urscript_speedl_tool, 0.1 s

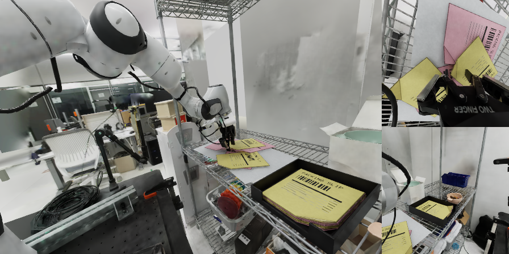R 176 311 694, 17 97 19, 65 -26 72, 56. Camera 342, -4 23 97, 99 16 0

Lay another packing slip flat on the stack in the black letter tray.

speedl(in_tool([-0.006, -0.002, 0.000, 0.00, 0.00, 0.00]), a=5)
rq_move(209)
